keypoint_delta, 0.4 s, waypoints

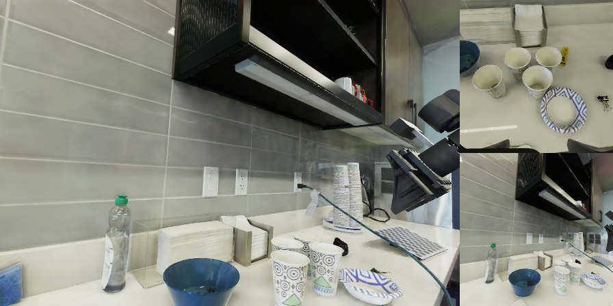R 375 60 481, -46 63 63, 80 -1 59, 73. Camera 311, 0 -7 100, 100 -6 0

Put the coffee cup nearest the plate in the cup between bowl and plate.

R490528544534498524458509462
